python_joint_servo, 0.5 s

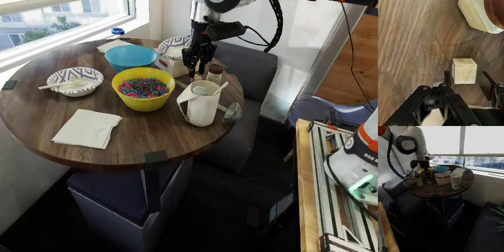R joints 26 10 -35 -127 8 137 10, 542 -80 43, 0 0 -100, 41 91 0, 45. Camera 352 534 364, 22 -71 -66, -92 -38 10
arm.servo_j([0.457, 0.170, -0.612, -2.216, 0.136, 2.387, 0.174])
arm.gripper.move(0.045)

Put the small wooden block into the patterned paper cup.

arm.servo_j([0.459, 0.185, -0.608, -2.221, 0.150, 2.402, 0.172])
arm.gripper.move(0.041)
